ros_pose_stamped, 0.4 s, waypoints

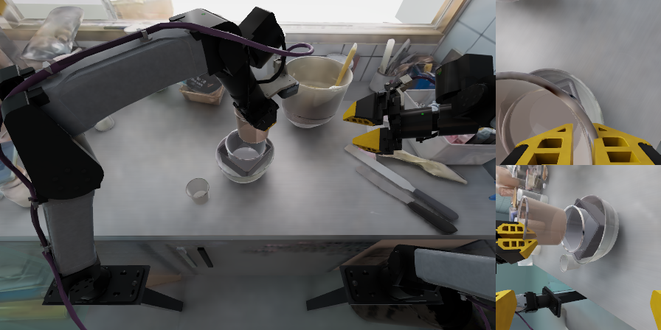R 275 -244 252, 39 77 -50, 10 -58 -81, 92. L 315 -47 238, 27 -42 -87, -87 -50 -2, 8. Camera -75 1 568, 61 -1 -79, 0 -100 1
right_pose: {position: {x: 0.2752, y: -0.2438, z: 0.2523}, orientation: {x: -0.866, y: 0.050, z: -0.201, w: 0.456}}
right_gripper: {position: 0.0917}
left_pose: {position: {x: 0.3146, y: -0.0473, z: 0.2379}, orientation: {x: 0.836, y: -0.486, z: 0.227, w: 0.118}}
left_gripper: {position: 0.0077}

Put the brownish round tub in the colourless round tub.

right_pose: {position: {x: 0.2755, y: -0.2431, z: 0.2537}, orientation: {x: -0.866, y: 0.049, z: -0.201, w: 0.455}}
right_gripper: {position: 0.0930}
left_pose: {position: {x: 0.3099, y: -0.0427, z: 0.2312}, orientation: {x: 0.841, y: -0.491, z: 0.206, w: 0.098}}
left_gripper: {position: 0.0022}
